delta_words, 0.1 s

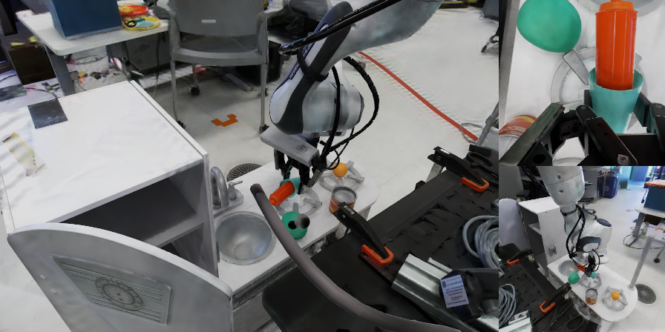R 116 618 654, -11 99 -9, -76 -2 65, 45. Camera 685, 0 64 77, 100 0 0

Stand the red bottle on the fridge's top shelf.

R right 4 up 4 near 3 tipnear 10 cw 6 tipleft 9 close 40
